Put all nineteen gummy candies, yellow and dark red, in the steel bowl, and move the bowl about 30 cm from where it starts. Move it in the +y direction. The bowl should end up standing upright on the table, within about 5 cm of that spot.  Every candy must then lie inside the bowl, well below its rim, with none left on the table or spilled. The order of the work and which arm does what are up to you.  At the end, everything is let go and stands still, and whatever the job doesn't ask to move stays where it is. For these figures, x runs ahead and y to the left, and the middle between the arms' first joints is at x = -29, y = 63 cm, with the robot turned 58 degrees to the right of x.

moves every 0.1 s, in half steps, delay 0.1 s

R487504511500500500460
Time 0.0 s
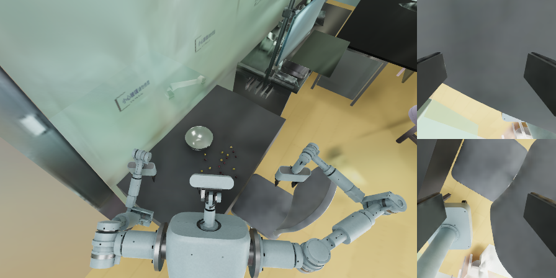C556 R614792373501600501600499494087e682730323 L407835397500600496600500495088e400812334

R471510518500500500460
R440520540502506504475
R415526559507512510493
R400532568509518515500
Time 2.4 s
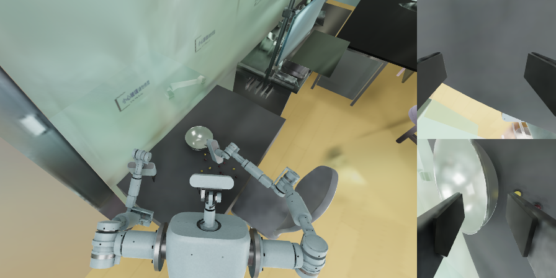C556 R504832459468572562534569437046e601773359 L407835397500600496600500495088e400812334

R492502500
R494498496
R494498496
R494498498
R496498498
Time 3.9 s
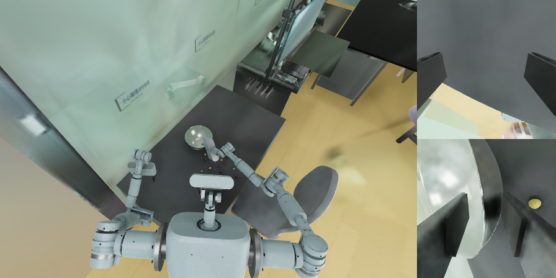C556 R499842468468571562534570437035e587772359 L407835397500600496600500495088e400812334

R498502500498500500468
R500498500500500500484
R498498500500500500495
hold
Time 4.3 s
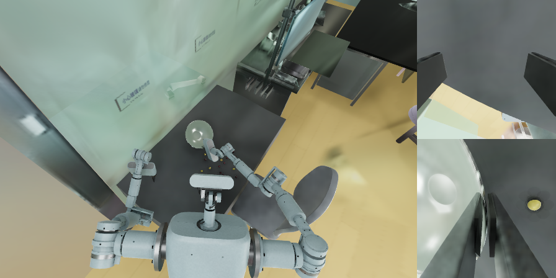C556 R498845468468572561534569436005e584772358 L407835397500600496600500495088e400812334

hold
hold
hold
R500486500
R500472500
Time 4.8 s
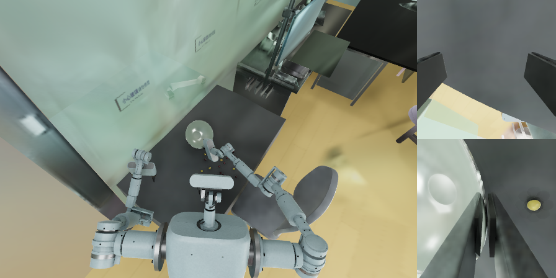C556 R498844468468572561534569436005e584772359 L407835397500600496600500495088e400812334

R489458481498496496496
R481452459494492492496
R467470426487482489496
R456488401481474483496
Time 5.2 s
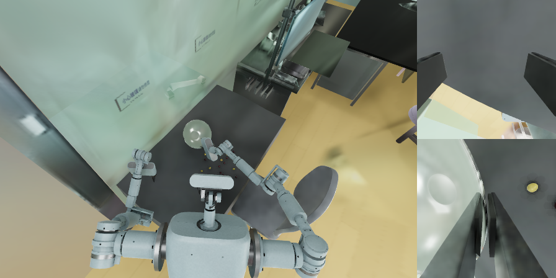C556 R494836461468576556540565435005e586769360 L407835397500600496600500495088e400812334

R453496393479474481496
R451500391479474481496
R447500391481472483496
R449500391481472483496
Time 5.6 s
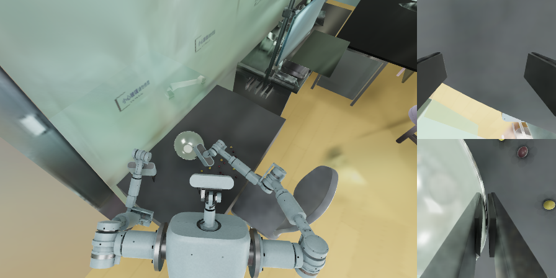C556 R487836441470587539558549435005e583766361 L407835397500600496600500495088e400812334

R449502391479474481496
R451504391479474481496
R454518401485480487496
R459534414492488493496
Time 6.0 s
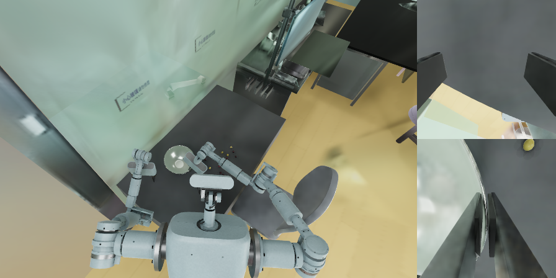C556 R475837415477596518577529444005e570763359 L407835397500600496600500495088e400812334

R477538451496496496496
R493538482
R500530496
R500520498
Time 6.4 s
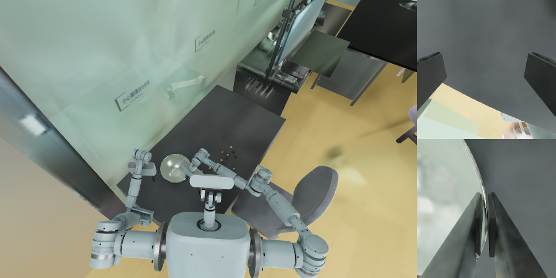C556 R472845407480597515580525445005e566765356 L407835397500600496600500495088e400812334

R500510500
hold
hold
hold
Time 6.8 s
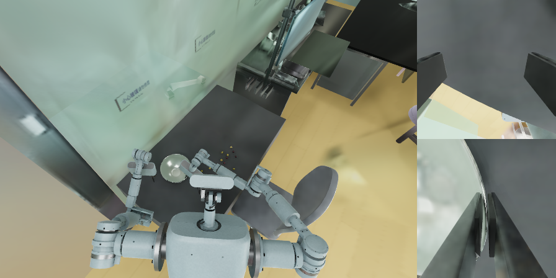C556 R471846407479597515580526446005e566766356 L407835397500600496600500495088e400812334

R500500500500500500526
R500500500500500500526
R504482496500500500513
R510464493
